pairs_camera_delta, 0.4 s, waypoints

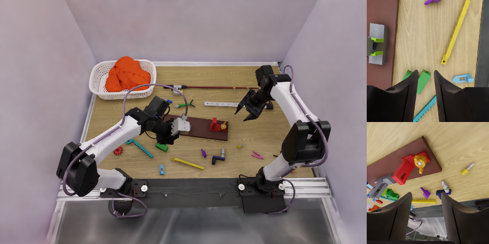R 266 -32 920, -21 34 92, 76 65 -7, 45. L -48 78 888, 63 39 67, 2 86 -51, 26. Camera 938, 1 -49 -87

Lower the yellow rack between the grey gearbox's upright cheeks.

R: position x=+17 y=-5 z=-24 rotation rx=+11.2 ry=-5.4 rz=-17.0 grip=+1 | L: position x=+37 y=+53 z=+11 rotation rx=-1.0 ry=+9.4 rz=+11.6 grip=+1
